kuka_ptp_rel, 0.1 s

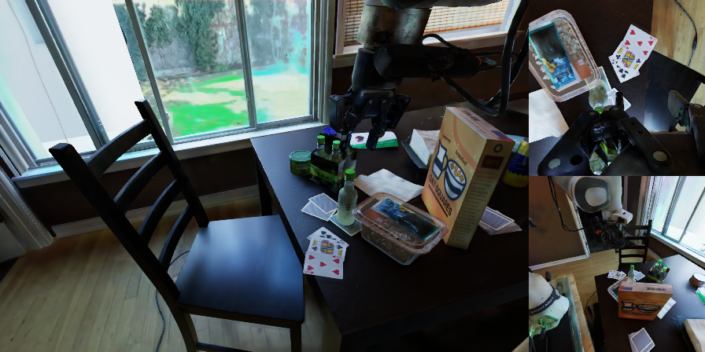R joints 2 -20 5 -153 9 140 13, 416 64 290, 9 9 -99, 21 97 11, 53. Camera 95 396 514, 78 -33 -53, -44 -89 -8

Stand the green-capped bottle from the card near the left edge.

PTP_REL {A1 -0.81, A2 2.23, A3 -0.06, A4 1.39, A5 -1.00, A6 0.28, A7 2.08}
GRIP(54.3)
